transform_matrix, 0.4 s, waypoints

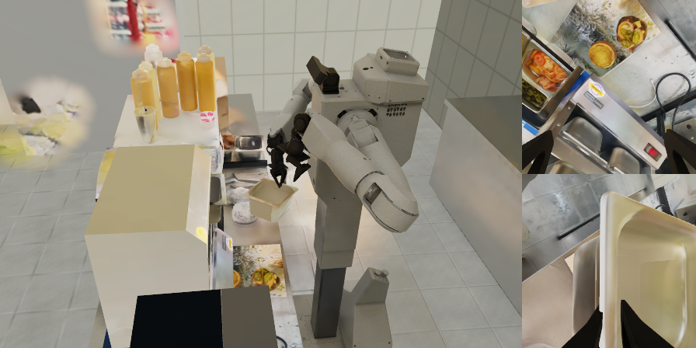R 258 -78 261, -1 78 -63, 42 57 70, 13. L 292 245 551, 30 -3 -95, -64 74 -22, 89. Camera 529 1580 1467, -9 -82 -56, -99 11 0
right matrix: -0.906 0.424 -0.005 0.258 0.262 0.570 0.779 -0.078 0.333 0.704 -0.627 0.261; gripper: 0.013
left matrix: -0.709 -0.639 0.298 0.292 -0.675 0.737 -0.027 0.245 -0.202 -0.220 -0.954 0.551; gripper: 0.089

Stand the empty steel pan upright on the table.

right matrix: -0.929 0.330 -0.164 0.278 0.100 0.653 0.751 0.070 0.355 0.682 -0.640 0.212; gripper: 0.000
